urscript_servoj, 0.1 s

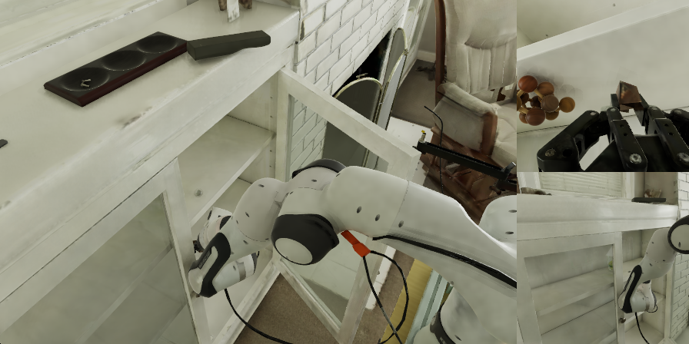R joints 8 81 -5 -80 33 198 -8, 736 -42 56, 57 -17 -80, 30 96 1, 20. Camera 144 496 1088, 41 -62 -67, -83 -55 0
servoj([0.1354, 1.4139, -0.0787, -1.3976, 0.5772, 3.4630, -0.1371])
rq_move(192)

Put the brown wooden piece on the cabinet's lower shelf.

servoj([0.1368, 1.4844, -0.0949, -1.3437, 0.5816, 3.4760, -0.1219])
rq_move(255)
